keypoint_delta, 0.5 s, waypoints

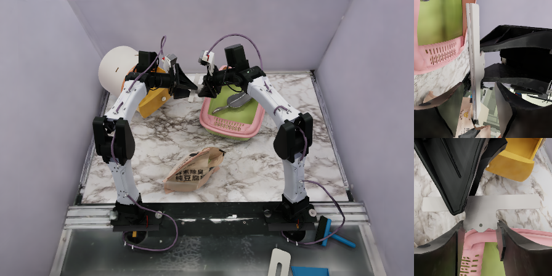R -34 697 614, -90 41 17, 20 2 98, 44. L -72 688 603, 93 31 19, 32 -94 -5, 47. Camera 951, -1 87 49, 100 2 0

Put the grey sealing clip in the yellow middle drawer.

R500503499509502544492500458 L519512511498506504500497502
